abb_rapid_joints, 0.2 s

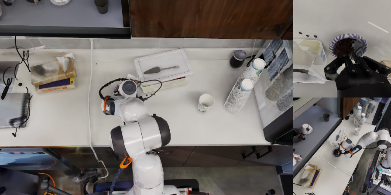R joints 8 23 4 -127 13 176 -20, 647 143 53, 42 14 -90, -31 95 0, 21. Camera -71 17 1384, 45 -1 -89, -2 -100 0
MoveAbsJ [7.6,23.4,4.4,-126.6,13.2,175.9,-20.2], vmax, fine, tool0;
g_MoveTo 21.2;

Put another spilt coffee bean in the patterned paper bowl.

MoveAbsJ [-2.3,12.5,13.5,-138.4,18.5,177.0,-27.5], vmax, fine, tool0;
g_MoveTo 21.4;
